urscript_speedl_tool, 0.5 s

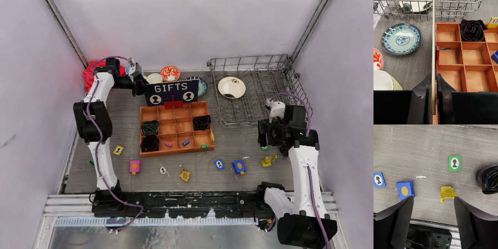R 308 785 382, -10 82 56, 98 0 18, 58. L -174 787 640, 97 23 11, 12 0 -99, 3. Camera 978, -2 87 50, 100 2 0

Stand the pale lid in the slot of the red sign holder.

speedl(in_tool([0.000, 0.000, 0.000, 0.00, 0.00, 0.00]), a=5) # right
rq_move(80) # right
speedl(in_tool([0.002, 0.000, 0.001, 0.00, 0.00, 0.00]), a=5) # left
rq_move(255) # left
